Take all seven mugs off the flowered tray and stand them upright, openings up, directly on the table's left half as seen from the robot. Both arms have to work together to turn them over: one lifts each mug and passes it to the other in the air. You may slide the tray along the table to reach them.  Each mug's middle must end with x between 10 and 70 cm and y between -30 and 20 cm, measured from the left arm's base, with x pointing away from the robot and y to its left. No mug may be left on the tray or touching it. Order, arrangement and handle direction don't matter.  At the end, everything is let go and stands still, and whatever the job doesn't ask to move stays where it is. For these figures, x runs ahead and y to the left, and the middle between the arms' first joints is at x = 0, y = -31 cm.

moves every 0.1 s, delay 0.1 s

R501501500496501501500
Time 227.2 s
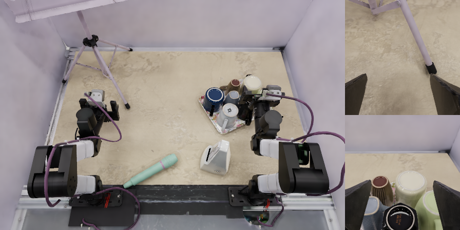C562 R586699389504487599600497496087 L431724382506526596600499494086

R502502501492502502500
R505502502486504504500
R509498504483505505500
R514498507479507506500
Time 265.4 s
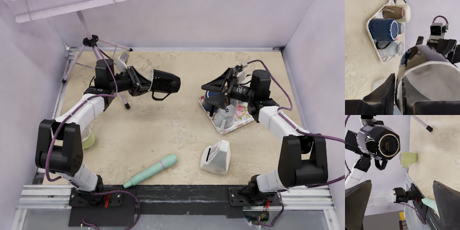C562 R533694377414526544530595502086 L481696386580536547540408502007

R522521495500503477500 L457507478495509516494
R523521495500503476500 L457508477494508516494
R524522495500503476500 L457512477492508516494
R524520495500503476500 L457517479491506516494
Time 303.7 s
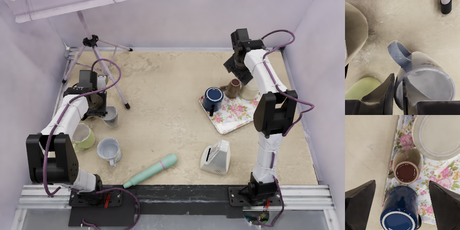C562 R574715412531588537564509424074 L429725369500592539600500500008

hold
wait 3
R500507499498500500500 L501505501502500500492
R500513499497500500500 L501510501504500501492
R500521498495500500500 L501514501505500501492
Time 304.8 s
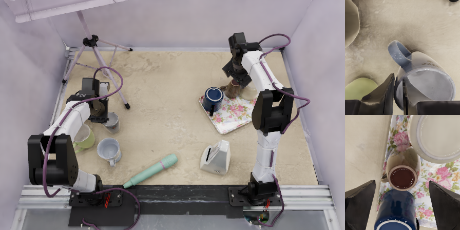C562 R574723410532590529564502423074 L430732366499592539600501500008

R500521501495500500500 L500503512505499501492
R500514501 L500504509504499501492
R499507502 L500506507503499500492
R499501502500500501460 L501506506502499500520
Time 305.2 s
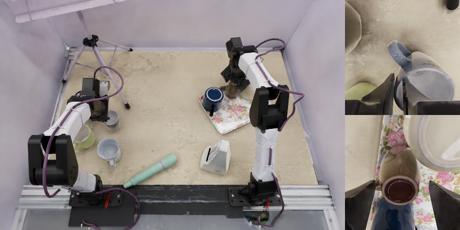C562 R574730410533591525564498423074 L430732368499591542600501500008

R500499502501500501460 L501506505502499500520
R499499502501500501460 L500506504501499500518
R500499502500500501460 L500506503
R500499502500500501460 L501505503
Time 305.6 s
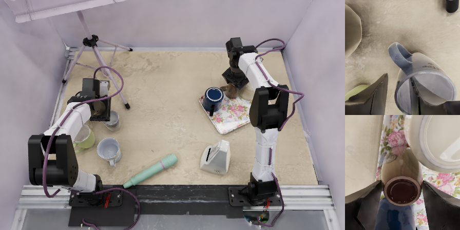C562 R574730410533591525564498423056 L430732368499590543600501500027

R500499502500500501460 L500505503
L500505502
R501494488495500500490 L500498501
R503489475489500499490 L501490501
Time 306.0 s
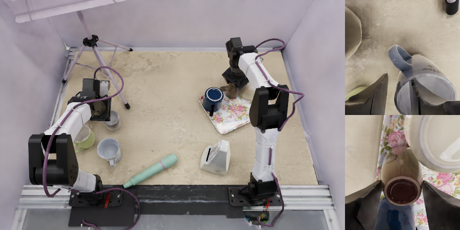C562 R574730410533591525564498423056 L430733369499590543600501500027

R499471476489499502490 L501472500
R494454481491498505490 L501455500
R490444493498497509490 L501452502500500497500
R490444498502496512490 L502458499501500494500
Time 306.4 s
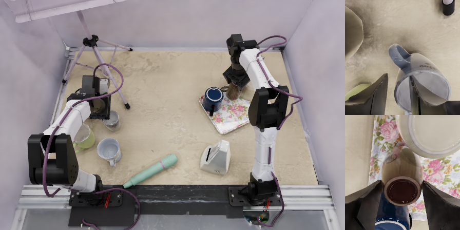C562 R572720408529593521565497424056 L430725371499590544600501500027

R492450497503496513490 L502469493499500491500
R494468494500496510490 L503480490497500491500
R492470489500495514490 L508481494498500485500
R487468484501494518490 L515481498499501480500
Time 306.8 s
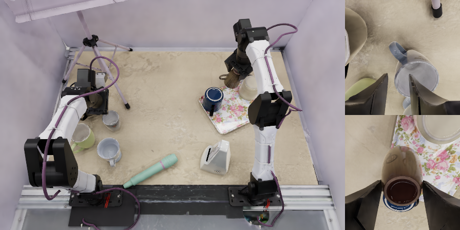C562 R570707409519595526567507426056 L430721370504590543600496500027

R487472486501494516490 L515484499500501482500
R480469484506494519490 L523482501500501479500
R473465480509493522490 L531481502500501476500
R466463476512493526490 L538479504499501472500
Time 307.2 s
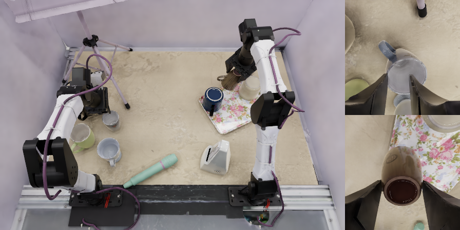C562 R567709404504598520567512427056 L435719370519588543598479499027

R461457481517492529490 L542477506499500470500
R458459489521493530490 L544477507499500469500
R457463493521493531490 L546475508500500468500
R456465496521493532490 L548473510501501468500
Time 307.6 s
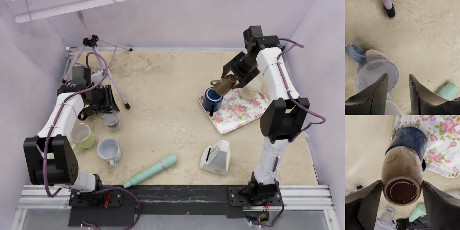C562 R558704395481594527565533432056 L445716371539582541590456502027

R455463497521494533490 L548473510502502467500
R455461495521494534490 L550475508501502467500
R455458493521494535490 L550477506500503467500
R456455491521493535490 L549477505500503467500
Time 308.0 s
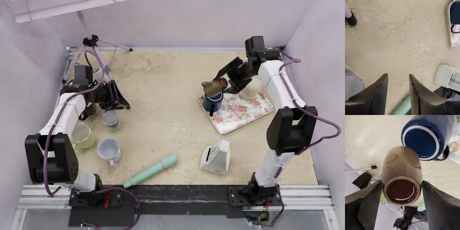C562 R548703391457584535556555438056 L457711374559569543575434503027

R456453490521492535490 L548476507500503467500
R455451490522492535490 L547474507501503467519
R454449488522491535490 L546472508501503467519
R453447485523490536490 L546470508502503467514
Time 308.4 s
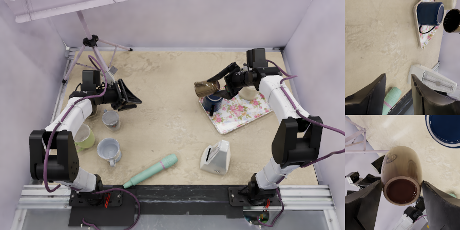C562 R540701388440568541543571444056 L469709375573554542557418505039

R453444483523489536490 L544469508503503467500
R457443481524489536490 L542468508503503468500
R461442480523488534490 L537467508504503470500
R470444483522489528490 L528467507505502476500
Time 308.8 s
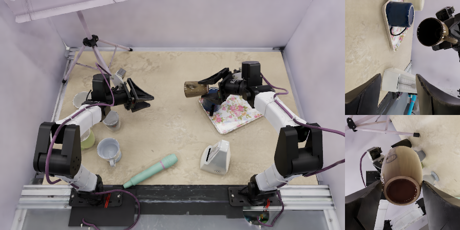C562 R529698384423545545523585453056 L481707377585533542533406507046

R477451483519490523490 L521469505506502479500
R483460483516491519490 L515471503506502481500
R486470481513492516490 L513477502505503483500
R487474481511492514490 L511481500504503485500
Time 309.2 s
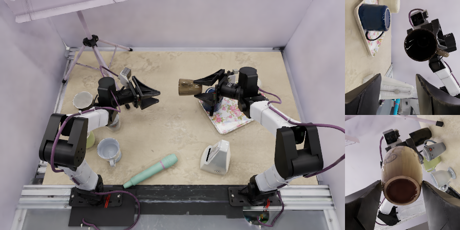C562 R523695382415526546508592461056 L488703380589514544512401506046

R490474484510493511490 L508483498504503490500
R491477486509493509490 L505484497505503492500
R492482486507493507490 L504486497504502494500
R493488486506493506490 L504490497503502494500
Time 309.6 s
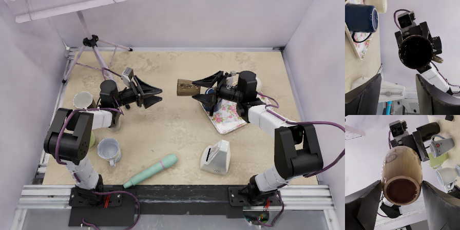C562 R522693380413520545502593464056 L490699380590505543504400504046

R492492485504493505490 L504494497502502495500
R493493486504494505490 L504495498502502496500
R493491487504494504490 L502495499502502497500
R494489489505494504490 L501495498502501498500
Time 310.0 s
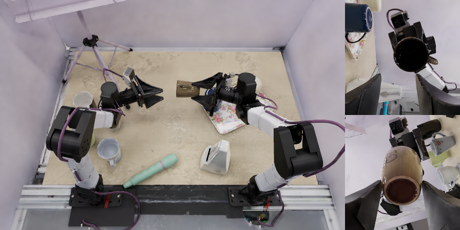C562 R521694379412519544502593462056 L491699380590502543500400505046

R495487490506494504490 L501495498
R495487490506495504490 L501496498
R495487490506495504490 L501497499
R496488491505495503490 L500498499
